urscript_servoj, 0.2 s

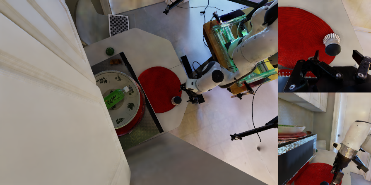R joints 26 25 -10 -145 -17 190 20, 495 166 122, 31 7 -95, -23 97 0, 88. Camera 842 193 1249, -5 -14 -99, -94 35 0
servoj([0.4623, 0.4432, -0.1822, -2.5316, -0.2898, 3.3183, 0.3489])
rq_move(0)

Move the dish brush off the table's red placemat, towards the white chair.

servoj([0.4823, 0.4559, -0.1995, -2.5169, -0.2849, 3.3368, 0.3481])
